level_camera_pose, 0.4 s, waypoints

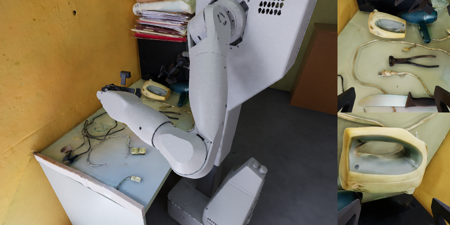R -30 606 1251, -53 79 31, -83 -55 -2, 79. L -184 506 882, 26 46 85, 96 0 -29, 89. Camera 770, 0 57 82, 100 0 0
R493652563447579531417445498079 L454626470526546585596500471089

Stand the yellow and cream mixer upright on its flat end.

R469654568478597509403477510080 L455624468537547580591499459089
